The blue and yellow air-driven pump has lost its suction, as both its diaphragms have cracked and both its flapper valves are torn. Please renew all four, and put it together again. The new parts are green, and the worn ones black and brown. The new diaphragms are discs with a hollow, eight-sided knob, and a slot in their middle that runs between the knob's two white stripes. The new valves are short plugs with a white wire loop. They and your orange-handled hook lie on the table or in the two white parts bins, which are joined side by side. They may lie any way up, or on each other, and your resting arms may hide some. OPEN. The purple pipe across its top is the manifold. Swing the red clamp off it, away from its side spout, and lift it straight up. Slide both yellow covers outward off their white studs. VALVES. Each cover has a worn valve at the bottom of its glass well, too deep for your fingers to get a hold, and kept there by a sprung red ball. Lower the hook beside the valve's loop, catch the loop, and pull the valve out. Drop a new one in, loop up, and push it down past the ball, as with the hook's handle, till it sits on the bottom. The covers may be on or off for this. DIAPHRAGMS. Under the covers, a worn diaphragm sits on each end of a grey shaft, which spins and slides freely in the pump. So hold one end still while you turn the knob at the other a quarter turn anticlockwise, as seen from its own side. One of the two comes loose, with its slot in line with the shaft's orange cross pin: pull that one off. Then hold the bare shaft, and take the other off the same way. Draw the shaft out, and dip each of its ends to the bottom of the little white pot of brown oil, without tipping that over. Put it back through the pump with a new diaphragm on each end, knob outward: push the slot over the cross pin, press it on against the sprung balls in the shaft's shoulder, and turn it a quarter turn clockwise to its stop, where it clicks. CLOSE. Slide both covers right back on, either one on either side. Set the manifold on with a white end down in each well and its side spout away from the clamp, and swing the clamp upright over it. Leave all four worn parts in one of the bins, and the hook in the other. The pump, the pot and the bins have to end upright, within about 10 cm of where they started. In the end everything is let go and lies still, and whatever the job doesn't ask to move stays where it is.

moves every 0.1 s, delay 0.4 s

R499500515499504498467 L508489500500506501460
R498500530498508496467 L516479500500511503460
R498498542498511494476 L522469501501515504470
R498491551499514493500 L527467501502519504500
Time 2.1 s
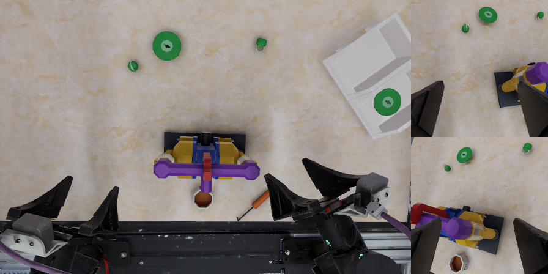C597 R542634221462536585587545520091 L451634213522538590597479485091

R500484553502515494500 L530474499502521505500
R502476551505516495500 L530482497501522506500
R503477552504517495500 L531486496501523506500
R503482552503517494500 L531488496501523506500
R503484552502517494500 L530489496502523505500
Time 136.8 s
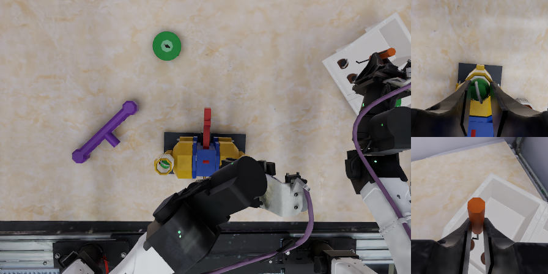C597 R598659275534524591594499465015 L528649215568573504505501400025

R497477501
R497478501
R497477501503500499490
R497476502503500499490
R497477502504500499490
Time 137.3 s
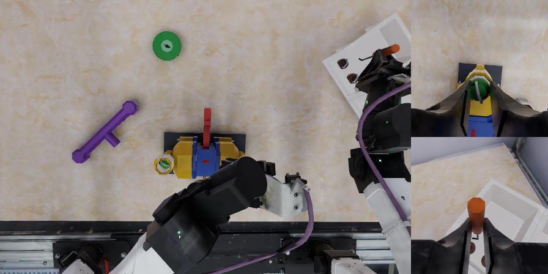C597 R598657276534524591594499465015 L528648215568573504505501400025

R497484501
R498496500
R499504500
R501506500
R501506500
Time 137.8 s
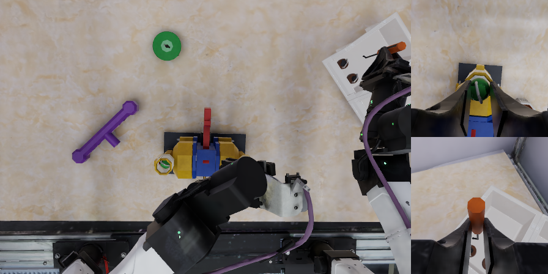C597 R597650277534520592594500465015 L528648215568573504505501400025

R500506500
R500505500
R500505500
R500505500
R500505500
R500505500
R491495493499496501490 L500500500500501500520
R482485485499492500490 L501500500500501500520
R474476478499488500490 L501500500500501500519
R476474479500489500490
R475470478501488501490
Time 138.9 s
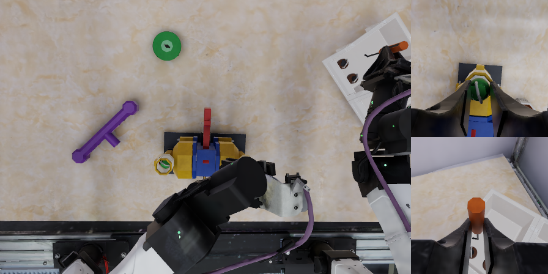C597 R597650277534520592594499465015 L528648215568573504505501400025

R474476477499487501490
R470479473497485500490
R475484478497488500490
R474482477498487500490
R474484476497487500490
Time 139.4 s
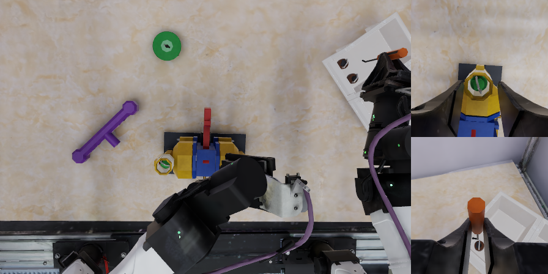C597 R590640271525519595597500475015 L528648215569573504504501400044

R469480473497485500490
R475480478499488500490
R470470474500485500490 L496480500
R464462470500482500490 L493461500
R460460466500480500490 L481461501500497499500
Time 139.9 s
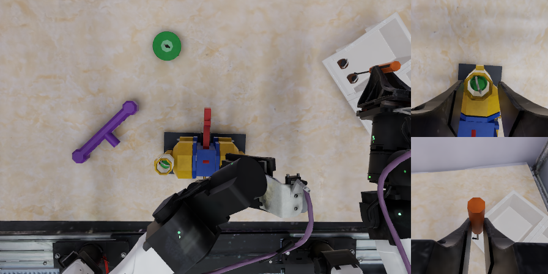C597 R581632264512521597599500488015 L528648215569573504504501400044

R458458465501480500490 L470474499499495499500
R461466465500481500490 L456496498497492502500
R473483476498486500490 L464502497496493502500
R473492475497486500490 L464504498498492500500
R471494473498485500490 L463507499498490498500
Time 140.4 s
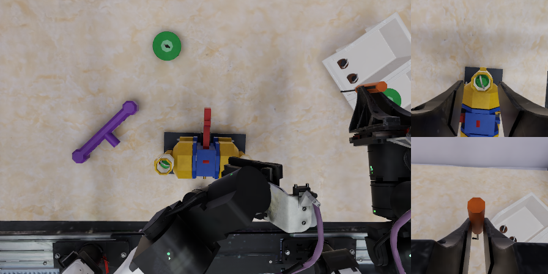C597 R569620254493519598600500507015 L527635216572569506505504400044

R464490467499482500490 L455514500498488497500
R470487472501485500490 L465507504500489496500
R471490471501485501490 L468502506502489494500
R470495471501485501490 L469502506502489494500
R464498467500482501490 L461509506501487494500
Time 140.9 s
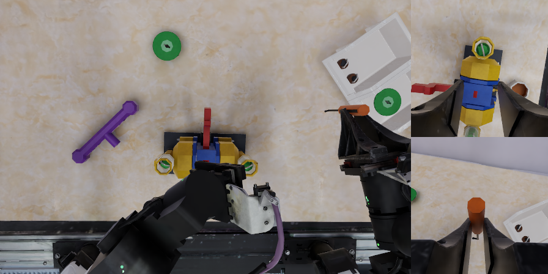C597 R557616245477522595597500523015 L510637215569571511515501401044

R471500472500485500490 L469508506500489495500
R472506472499485500490 L469506506501489495500
R471512472498485499490 L469506505501490494500
R465515467498482499490 L461511504500488494500
R472512472498485499490 L468509504500490495500
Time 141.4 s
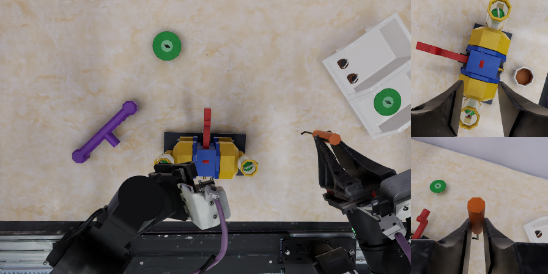C597 R546611235460519590591500540015 L495638216570567523529502404044

R473510472499486499490 L469508505500490495500
R472510472499486500490 L469509505500491495500
R467513467499483499490 L461514504499489495500
R475511474499486500490 L468512503500491496500
R485512484500491500490 L470510502501492496500
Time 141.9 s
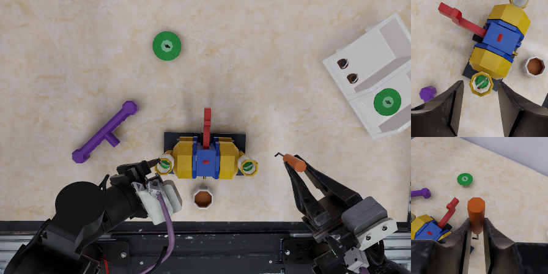C597 R535613226446520582584500555015 L481639218570563534542503409044

R493515491500495500490 L469510503501493495500
R494517492500496501490 L463513503501491495500
R494512493501496501490 L468512503500492496500
R495507495502497502490 L475511501501495497500
R496504497503497503490 L481510501501497497500
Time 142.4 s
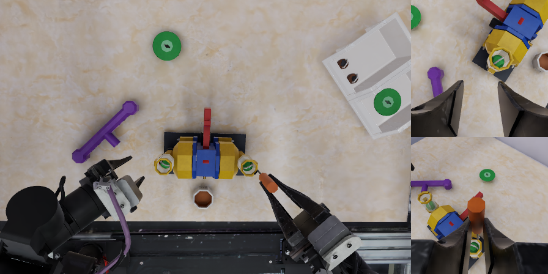C597 R527618218436522574575500566015 L468641219568559543554500416044

R497504497503497503490 L481512501500497497500
R498504497502498502490 L482512501500497497500
R498502498502498502490 L487510500500498498500
R498500498502498502490 L490510499
R498501498502498502490 L492510499499499498500
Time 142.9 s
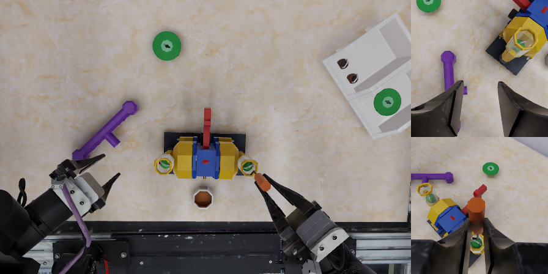C597 R526623217435523572574500567015 L455642220565556552563499423044

R498502497502498502490 L492511499
R498502497502498502490 L492512498498498498500
R498502497502498502490 L492512498498498498500
R498501497502498502490 L495513497
R498499497502498502490 L497511498
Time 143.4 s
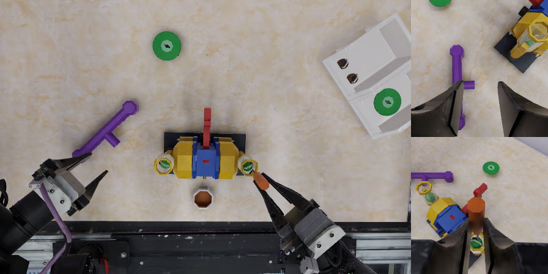C597 R526625217435523572574500567015 L450642221564554555566499425044

R498499497502498502490 L500510498
R498498497502498502490 L500510498
R498498497501498502490 L500510498
R498499497 L500510498
R498499498 L500509498
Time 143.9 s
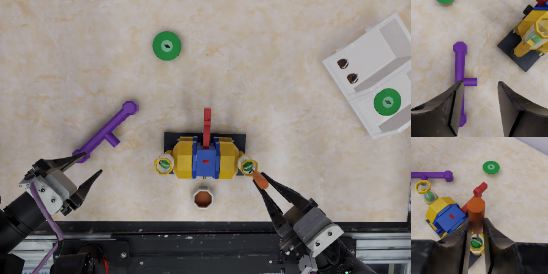C597 R526626217435522572574500567015 L448643221563553556567498426044

L500505500
hold
hold
hold
hold
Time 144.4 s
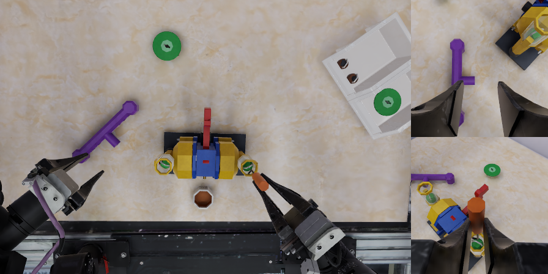C597 R525625217433520572573500568015 L448646220564554555567496426044

hold
hold
R501503500
R501506500500500500490
R502508499
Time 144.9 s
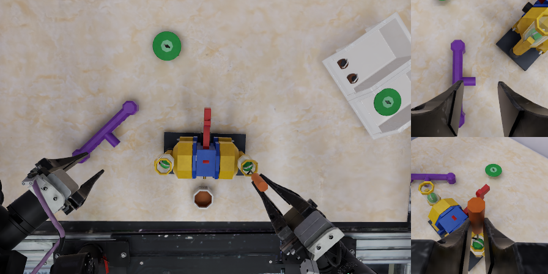C597 R525625217433520571573500568015 L448645221564553556567497426044

R502508499501500501490
R502506499
R503504500
R502503500
R502503500502500501490
R502504500
R502504500
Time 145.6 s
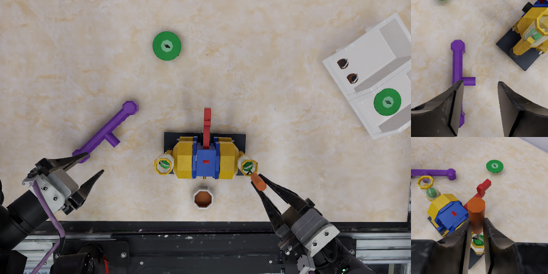C597 R526629215433521571573500569015 L448645221564553556567497426044

R502506501
R501508501
R501512501
R501515501
R501513501
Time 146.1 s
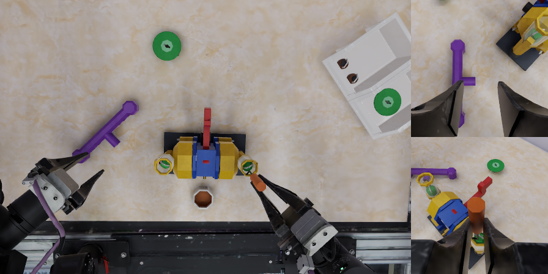C597 R526631215432519571572500569015 L448645221564554555567497426044

R502511501
R502510500
R503512500
R503515500
R503518500
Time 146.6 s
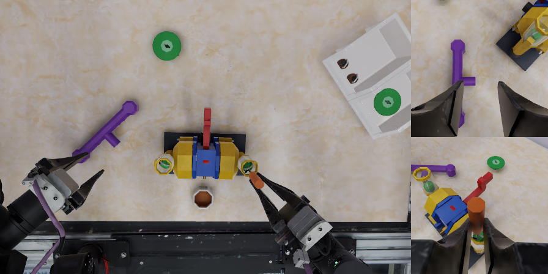C597 R526636215432518571572500569015 L448645221564554555567497426044

R502518501497501498490
R502520501496501497490
R502521501496501497490
R503521500496501497490
R503520500495501496490
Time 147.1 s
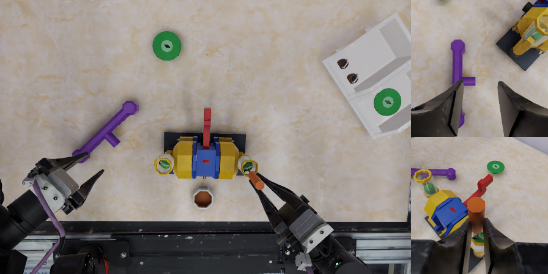C597 R526636214431514572572500569015 L448645221564554555567497426044

R502516501496501497490
R502510501497501498490
R502509502497501498490
R502509502497501498490
R502509501497501498490
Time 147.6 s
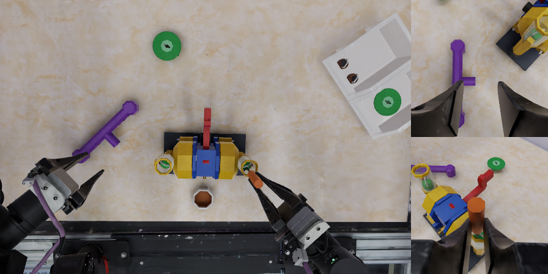C597 R526639214432515571572500569015 L448645221564554555567497426044

R501508501497500498490
R501507500497500498490
R501506500498500498490
R501506500
R501505500
R501506500
R501505500
R501505500
R501505500
R501505500
R501505499
R501505499
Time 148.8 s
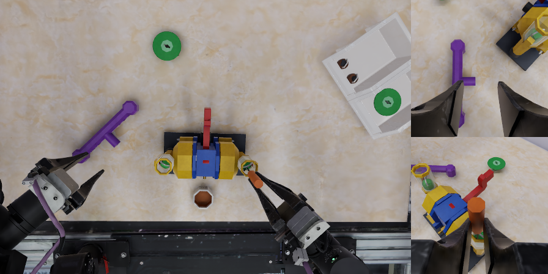C597 R526639214431515571572500569015 L448645221564554555567497426044

R501505499
R500502500498501498490
R500499500497502498490
R500496501497503498490
R501494502498504498490
R502492501499504499490
R502488501500503500490
R502484500501503501490
R501480500502502501490
R499470500503502502490
R497461501503501503490
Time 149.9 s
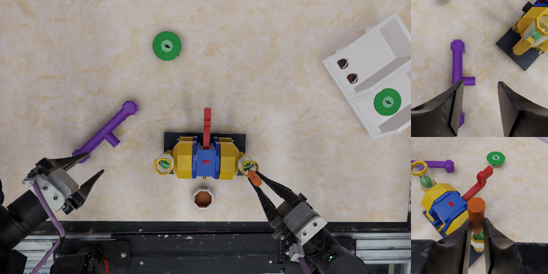C597 R526639215433521571573500568015 L448645221564554555567496426044

R495451501505500504490
R494440501507499506490
R494446501508499508490
R494454501509499508490
R495464500509499508490
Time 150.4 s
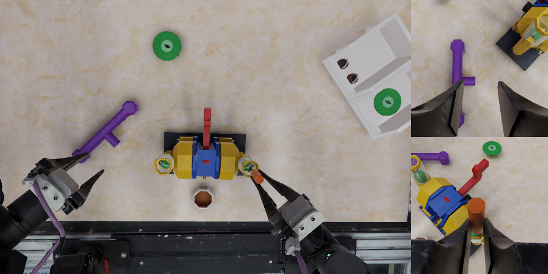C597 R527638216437530572575500566015 L448645221564554555567496426044

R494465500509499508490
R494464501509499509490
R494464501510499509490
R494466501509499509490
R495469501509499508490
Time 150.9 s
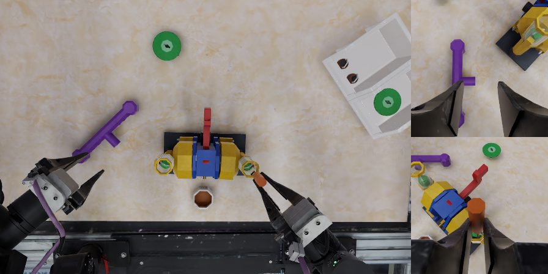C597 R527634216437531571575500566015 L448645221564554555567496426044

R496473501508500507490
R497480503506500506490
R498489503504500504490
R499496503
R500500502
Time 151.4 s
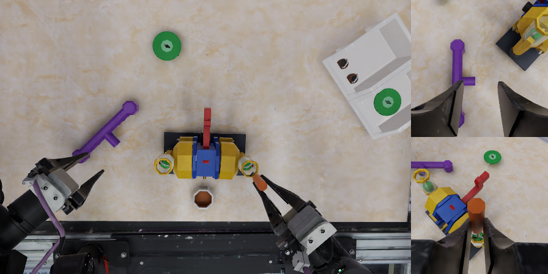C597 R526628215435525572574500567015 L448645221564554555567496426044

R501504502
R501505501
R501506501
R501506500
R501506500
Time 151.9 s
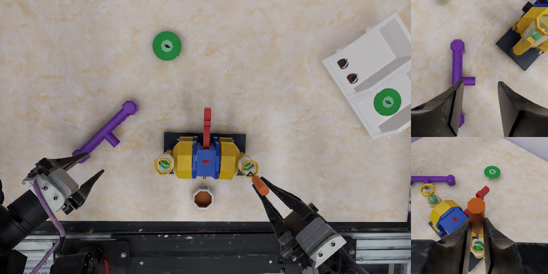C597 R525623216434519573574500567015 L448645221564554555567496426044

R501506500
R501506500
R501506500
R506504504495498492490 L509500499500508500518
R511503507491496485490 L519500498501515500518
R516500510488494480490 L528499496501522500513
R517495507487492478490 L533492496503526500500
R518499502486489476490 L535485497506528499500
R519504499485488475490 L535485497507528498500
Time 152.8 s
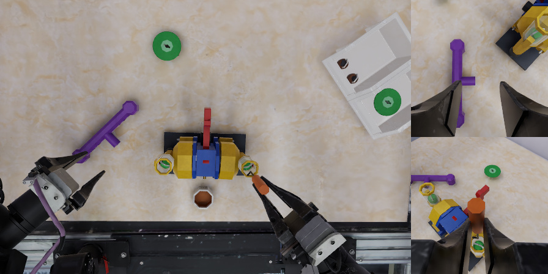C597 R527625217435524572574500567015 L449647221565555553565495425061

R520509498484488474490 L535489495506528498500
R521512496483488474490 L536490493505529497500
R521513495483488474490 L536492493505529497500
R522515494483488474490 L535495493504529497500
R524519494483488474490 L535505491504529497500
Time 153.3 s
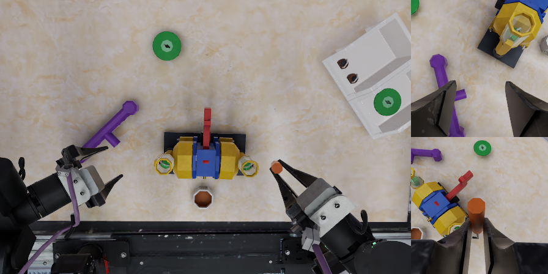C597 R533620225440549563569492572015 L459649220577556531541495409061

R525523493482488474490 L535513491504528497500
R527530494482488474490 L525509492503521496500
R528535495483489473490 L516500494503513496500
R528541495484490474490 L509489498504507496500
R527543496486490476490 L507484499504505496500
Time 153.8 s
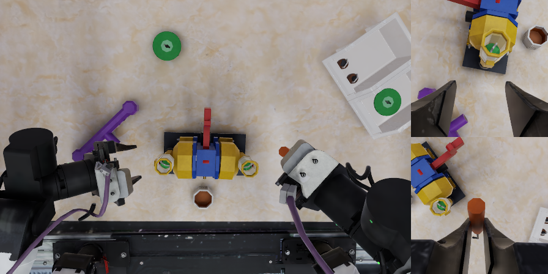C597 R538624229451574546559489580015 L471653219583556505509496400061

R523535496489492480490 L507485499503503496500
R522535498490492482490 L506486498502503496500
R522540498489493482490 L506489498502502496500
R522544497488493482490 L504492498501502497500
R523548497487493481490 L503495498
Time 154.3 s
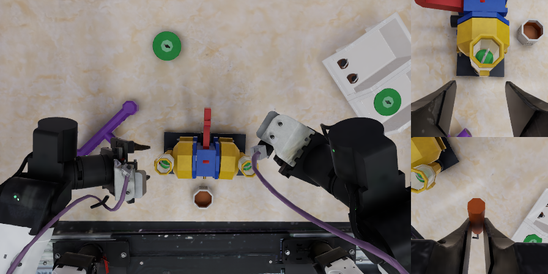C597 R545638232470591527547490587015 L473655219583555498499498400061

R522547499488493481490 L501496499
R521543500490493482490 L501498499
R521544502490492482490
R521544502489492481490
R521542502489492482490
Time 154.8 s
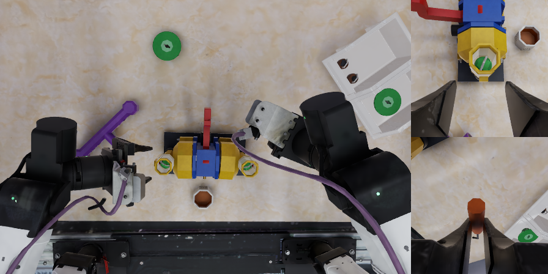C597 R550654233486598514540492591015 L475653218585552496497498400061

R521541500489493482490
R520535498490493484490
R518529497491494485490 L499502501
R516524496492494487490 L499502500
R515519494493495489490 L499502500
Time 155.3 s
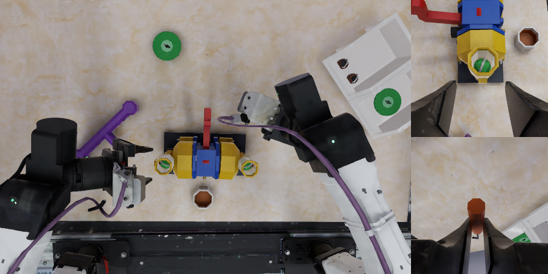C597 R555671237502600504534495594016 L475652218585552496496499400061

R513515493494495491490
R511512491494496493490 L499502500
R509511490494496494490 L499502500
R509511490494497495490 L499502500
R509511489494497495490 L499502500
